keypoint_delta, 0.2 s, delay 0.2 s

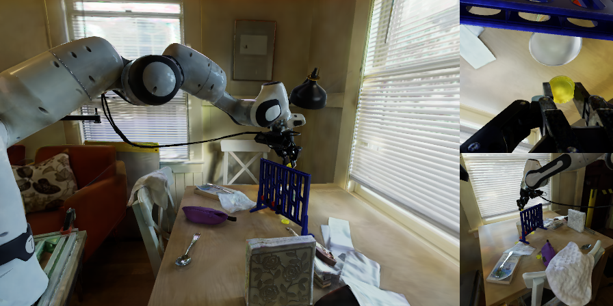R 257 250 903, 33 91 24, -60 1 80, 29. Camera 484, 0 22 97, 100 -1 0

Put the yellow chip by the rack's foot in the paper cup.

R519552506481500525516499479
